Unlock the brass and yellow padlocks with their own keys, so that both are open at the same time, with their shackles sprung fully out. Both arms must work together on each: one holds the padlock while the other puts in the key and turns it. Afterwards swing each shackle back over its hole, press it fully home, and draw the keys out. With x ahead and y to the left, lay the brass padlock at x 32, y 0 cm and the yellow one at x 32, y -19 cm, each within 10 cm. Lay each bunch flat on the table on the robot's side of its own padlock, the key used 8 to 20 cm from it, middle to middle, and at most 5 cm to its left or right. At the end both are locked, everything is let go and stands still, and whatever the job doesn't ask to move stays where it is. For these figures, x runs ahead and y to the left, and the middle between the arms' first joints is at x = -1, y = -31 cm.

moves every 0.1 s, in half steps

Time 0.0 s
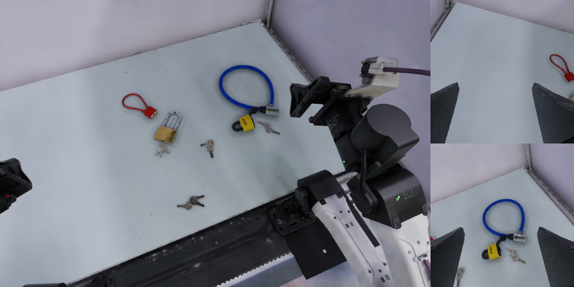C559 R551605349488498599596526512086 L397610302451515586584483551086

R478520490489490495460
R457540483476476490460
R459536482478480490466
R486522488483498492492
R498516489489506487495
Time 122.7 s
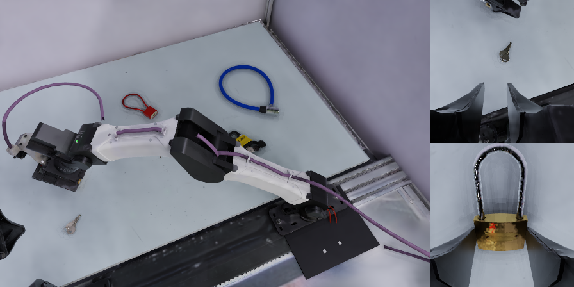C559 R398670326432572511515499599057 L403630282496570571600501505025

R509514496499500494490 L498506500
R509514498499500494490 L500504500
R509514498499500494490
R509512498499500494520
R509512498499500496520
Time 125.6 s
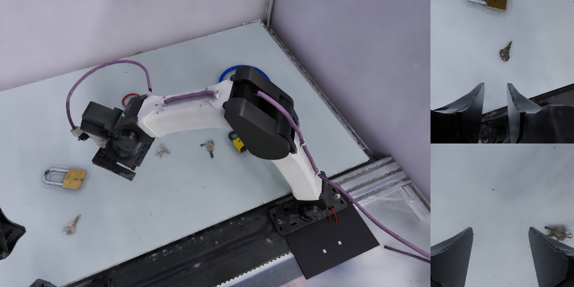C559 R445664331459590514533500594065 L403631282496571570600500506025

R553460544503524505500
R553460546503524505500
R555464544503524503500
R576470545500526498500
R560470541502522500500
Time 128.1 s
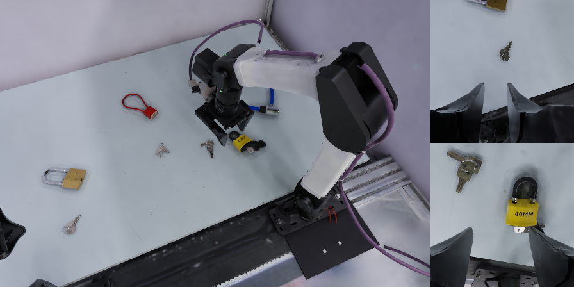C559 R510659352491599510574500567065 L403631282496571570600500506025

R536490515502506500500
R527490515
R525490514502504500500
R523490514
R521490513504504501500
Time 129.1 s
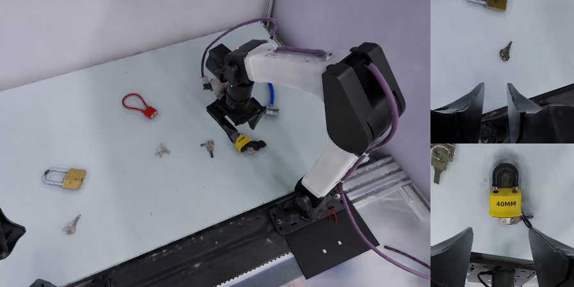C559 R517659353494600508577500564065 L403631282496571570600500506025

R504492509
R500494508
R498498508
R499502506
R499502506
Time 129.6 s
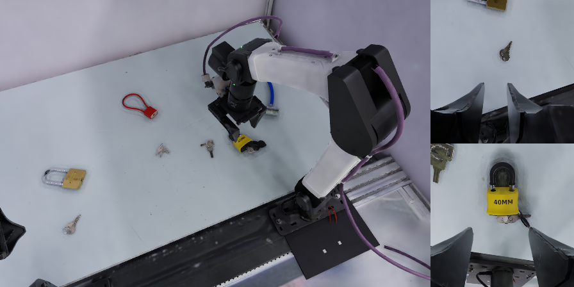C559 R518658354493599510577499564065 L403631282496571570600500506025

R497502503
R498502501
hold
hold
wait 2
R500524502498500500494
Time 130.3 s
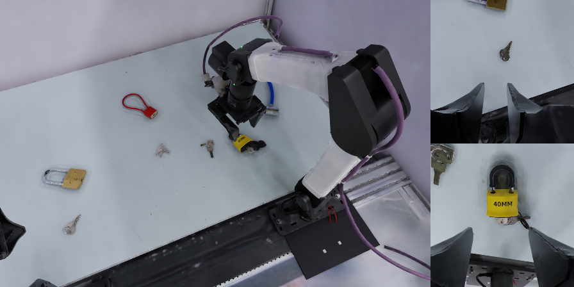C559 R518658354492599510577499564064 L403631282496571570600500506025

R499542504498500500494
R499554506498498500495
R498550508
R495544511
R495536511
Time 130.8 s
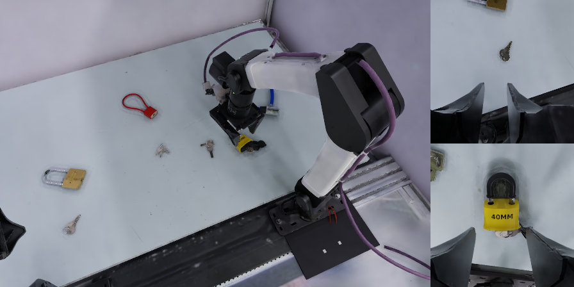C559 R518665354493599509577499564059 L403631282496571570600500506025

R496532509
R498526508
R499524506
R499524506
R499526504
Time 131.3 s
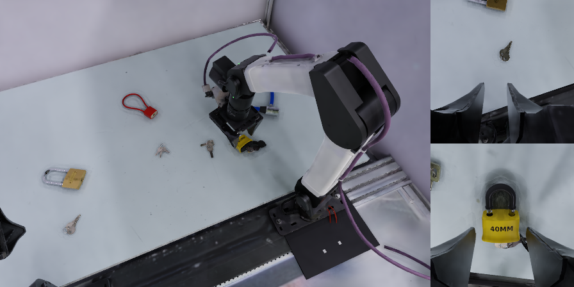C559 R517669355492599511577499564059 L403631282496571570600500506025

R499528504
R500522502
R500516502
R500510502
R500508502
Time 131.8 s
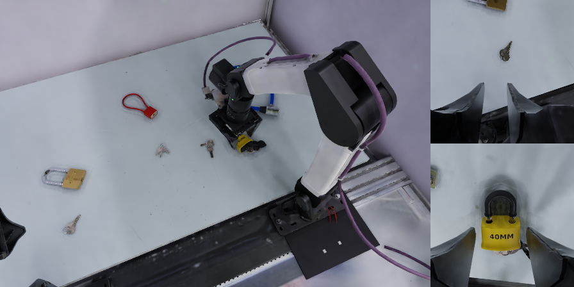C559 R517671356492599511577499564059 L403631282496571570600500506025

R502508500
R502508500
R502508500
R500504500
hold
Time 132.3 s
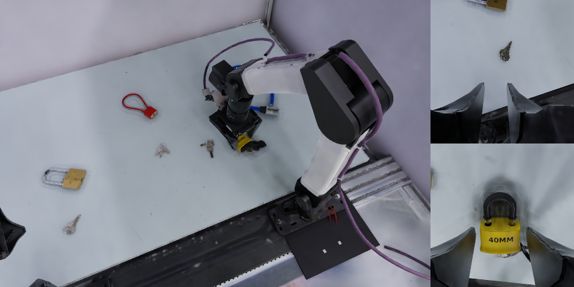C559 R518672355493599510577499564059 L403631282496571570600500506025

hold
hold
R500498502500500500460
R500498502500500500460
R500498502500500500460
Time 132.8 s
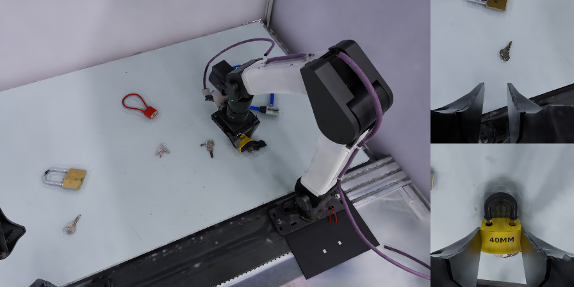C559 R517672355493599509577500564043 L403631282496571570600500506025

R500498502500500500460
R500498502500500500460
R500498502500500500460
R495468503501498502490
R493438504503496505490
R491426504503494505490
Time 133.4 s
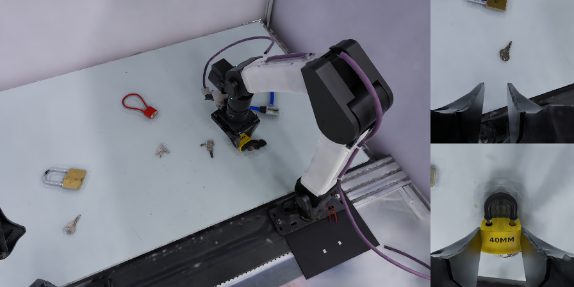C559 R517670356493599509576500565043 L403631282496571570600500506025

R482418506509488513490
R477418503512480517490
R469432499518470521490
R458442502521462526490
R449452506526458529490
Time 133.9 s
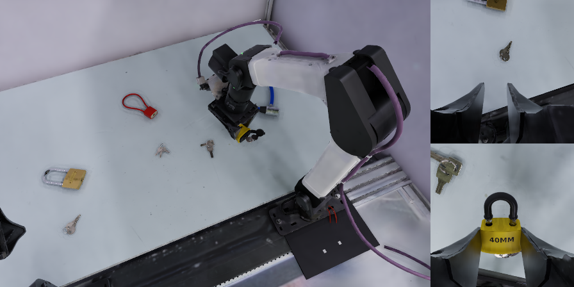C559 R514660357483598514568501574043 L403631282496571570600500506025

R442460509527454531490
R440466510531454532490
R440470508531452532490
R438468510535452533490
R435464513537452534490
